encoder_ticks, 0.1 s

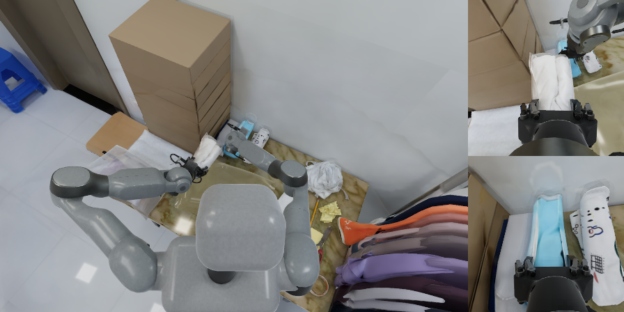R joints 10 79 -68 46 141 -2 49, 745 -65 36, 54 -4 -84, -44 -87 -24, 68. L joints -40 -41 95 -119 -101 20 -45, 521 117 204, 69 -20 -70, -50 -83 -26, 65. Camera -103 -16 1359, 50 -2 -87, 0 -100 2
2158,2949,1275,2574,3648,2024,2600,68,1593,1580,3127,691,898,2281,1533,65

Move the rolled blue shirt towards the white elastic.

2186,2918,1283,2643,3658,2037,2639,28,1593,1580,3127,691,898,2281,1533,24
